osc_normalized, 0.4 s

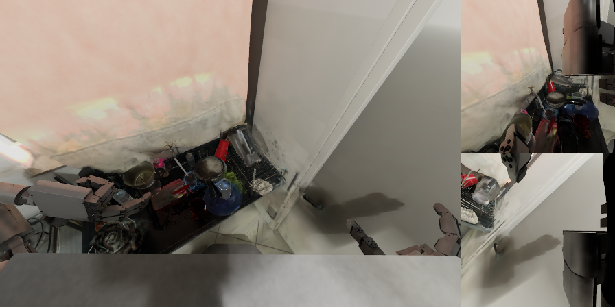R 184 -448 448, 93 1 -37, 0 100 2, 162, tips -100 4 163, -213 -171 119, -193 -198 119, -52 -80 41, -35 -101 42. L 318 445 460, 95 0 -32, 10 -95 30, 168, tips -105 4 160, -204 186 113, -181 211 114, -47 84 40, -29 103 40. Base. Camera 36 1 960, 66 1 -76, 1 -100 -1

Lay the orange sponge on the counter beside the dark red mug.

[0.000, 0.000, 0.000, 0.000, 0.000, 0.000, -1.00, 0.000, 0.000, 0.000, 0.000, 0.000, 0.000, 0.000, 0.000, 0.000, 0.000, 0.000, 0.000, 0.000, 0.000, 0.000, 0.000, 0.000, 0.000, 0.000, 0.000, 0.000, -1.00, 0.000, 0.000, 0.000, 0.000, 0.000, 0.000, 0.000, 0.000, 0.000, 0.000, 0.000, 0.000, 0.000, 0.000, 0.000, 0.113, 0.043, -0.062]
